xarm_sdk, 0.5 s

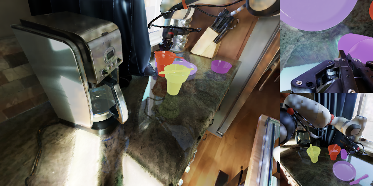R 723 -231 78, 1 12 -99, 11 99 12, 3. Camera 270 537 428, 52 -60 -61, -75 -66 1
arm.set_servo_cartesian([722.9, -231.1, 78.4, 173.2, -0.1, 173.6])
arm.set_gripper_position(30)

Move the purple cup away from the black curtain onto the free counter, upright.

arm.set_servo_cartesian([723.4, -252.5, 122.3, 172.4, -0.1, 173.9])
arm.set_gripper_position(0)
